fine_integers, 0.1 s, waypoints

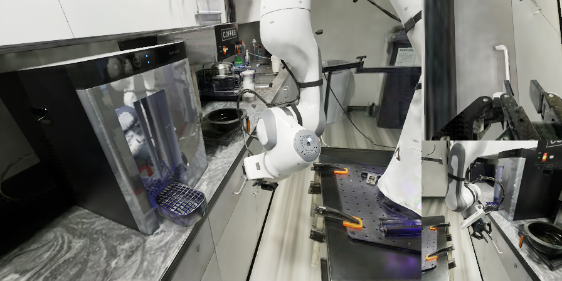R 419 -54 124, 49 -46 -74, -80 11 -60, 26. Camera 278 533 626, 38 -80 -46, -92 -36 -14
41868,-5390,12382,-17038,22545,-10771,2635

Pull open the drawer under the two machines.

42870,-5544,11098,-17472,22040,-11162,2621
